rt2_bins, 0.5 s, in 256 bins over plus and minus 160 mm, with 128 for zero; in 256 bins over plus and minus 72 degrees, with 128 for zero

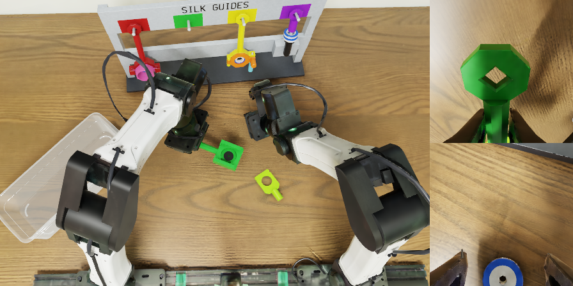R 414 -86 32, 57 22 -79, 36 -93 0, 57. L 320 75 85, -8 -19 -98, 91 -41 0, 14. Camera 43 39 904, 32 -1 -95, -2 -100 0

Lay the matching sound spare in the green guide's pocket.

0 128 127 128 128 128 128 99 128 128 128 128 128 128 255
